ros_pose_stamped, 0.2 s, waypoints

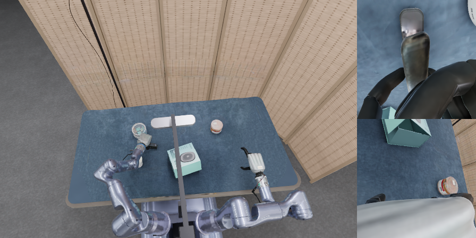R 338 -363 194, 49 58 -65, 81 -4 58, 103, tips -17 67 142, -21 155 144, -31 82 98, -43 82 79, -60 84 69. L 527 222 34, 5 -24 -97, 99 -12 8, 25, tips -1 88 122, 15 110 151, 20 80 98, 33 81 78, 48 86 68. Camera -102 9 1342, 54 0 -84, -4 -100 -2
right_pose: {position: {x: 0.3377, y: -0.3630, z: 0.1943}, orientation: {x: 0.587, y: 0.694, z: 0.417, w: 0.002}}
right_gripper: {position: 0.1030}
right_thumb: {thumb_x: -0.0167, thumb_y: 0.0673, thumb_z: 0.1422}
right_index: {index_x: -0.0212, index_y: 0.1547, index_z: 0.1443}
right_middle: {middle_x: -0.0312, middle_y: 0.0825, middle_z: 0.0980}
right_ring: {ring_x: -0.0433, ring_y: 0.0816, ring_z: 0.0793}
right_little: {little_x: -0.0596, little_y: 0.0837, little_z: 0.0694}
left_pose: {position: {x: 0.5270, y: 0.2220, z: 0.0338}, orientation: {x: 0.747, y: 0.653, z: -0.063, w: 0.108}}
left_gripper: {position: 0.0252}
left_thumb: {thumb_x: -0.0006, thumb_y: 0.0878, thumb_z: 0.1221}
left_index: {index_x: 0.0151, index_y: 0.1104, index_z: 0.1515}
left_middle: {middle_x: 0.0204, middle_y: 0.0803, middle_z: 0.0975}
left_ring: {ring_x: 0.0326, ring_y: 0.0814, ring_z: 0.0785}
left_little: {little_x: 0.0478, little_y: 0.0863, little_z: 0.0677}

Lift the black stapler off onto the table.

left_pose: {position: {x: 0.5278, y: 0.2218, z: 0.0347}, orientation: {x: 0.747, y: 0.653, z: -0.062, w: 0.109}}
left_gripper: {position: 0.0503}
left_thumb: {thumb_x: -0.0005, thumb_y: 0.0872, thumb_z: 0.1234}
left_index: {index_x: 0.0148, index_y: 0.1131, index_z: 0.1525}
